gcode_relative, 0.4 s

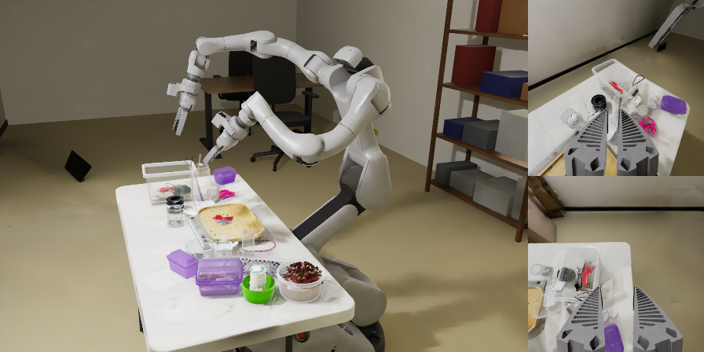R 592 -521 278, 35 0 -94, 0 -100 1, 71. L 523 -200 227, 45 -51 -73, -73 -69 3, 24. Camera 958 1691 856, -32 -88 -34, -94 34 0

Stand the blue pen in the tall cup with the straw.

T1 G91 G1 X0.0 Y0.0 Z0.0 A0.0 B0.0 C0.0 S72.4
T2 G91 G1 X-13.6 Y57.3 Z6.8 A5.0 B5.0 C8.4 S35.2
